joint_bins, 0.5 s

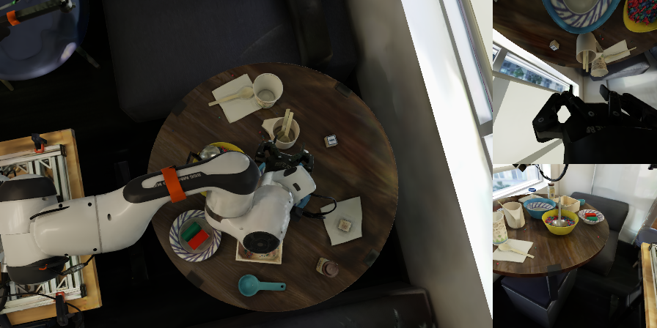R joints -20 29 17 -79 43 123 -89, 790 55 249, 38 65 -66, -88 47 -3, 67. Camera 644 -132 1347, 2 14 -99, 98 -19 0

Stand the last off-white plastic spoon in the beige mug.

129 128 127 128 128 128 129 254
